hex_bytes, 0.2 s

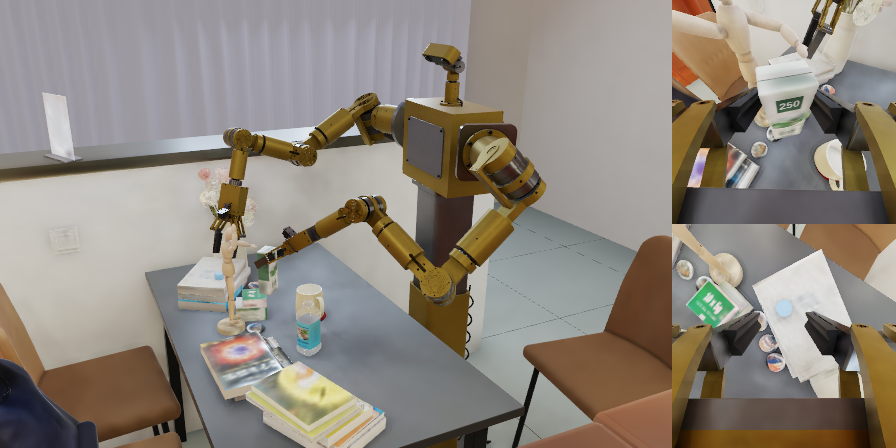R -362 773 1838, -17 95 -25, -82 0 57, 59. L -201 712 1642, -67 57 47, 58 1 81, 57. Camera 934, 0 34 94, 100 0 0

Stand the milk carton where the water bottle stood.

80080080080080080056B6EED88AD160B7FA981D07
